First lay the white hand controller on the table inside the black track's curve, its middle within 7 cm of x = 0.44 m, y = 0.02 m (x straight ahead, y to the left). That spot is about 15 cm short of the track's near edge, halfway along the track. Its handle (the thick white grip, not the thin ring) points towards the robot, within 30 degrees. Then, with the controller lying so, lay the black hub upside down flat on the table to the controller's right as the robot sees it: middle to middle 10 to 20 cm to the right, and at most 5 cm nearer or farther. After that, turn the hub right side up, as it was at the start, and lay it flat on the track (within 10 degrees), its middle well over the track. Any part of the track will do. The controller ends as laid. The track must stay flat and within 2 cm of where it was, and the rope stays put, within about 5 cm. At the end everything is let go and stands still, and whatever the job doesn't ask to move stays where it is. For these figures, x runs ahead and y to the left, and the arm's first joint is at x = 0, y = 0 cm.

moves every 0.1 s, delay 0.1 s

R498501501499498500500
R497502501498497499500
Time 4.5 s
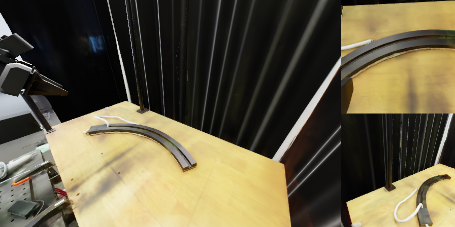C528 R419516330551564558575501433086

R489509504492489497500
R481514507487482495500
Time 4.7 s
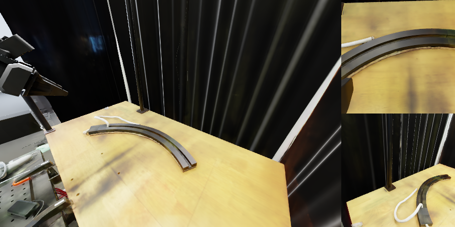C528 R418517331549565558577499436086

R470521509481472492500
R464525509478465490500
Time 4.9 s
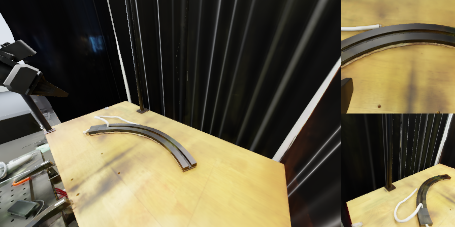C528 R413520332543569558585489449086

R459527508477460488500
R458527507478458488500
